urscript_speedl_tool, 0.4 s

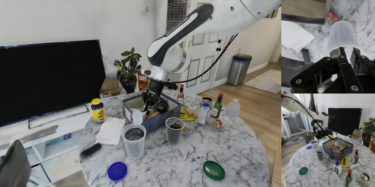R 20 391 560, -34 90 -28, 65 1 -76, 15. Camera 589, -1 46 89, 100 3 0

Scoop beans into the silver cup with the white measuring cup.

speedl(in_tool([0.001, -0.001, 0.000, 0.00, 0.00, 0.00]), a=5)
rq_move(254)
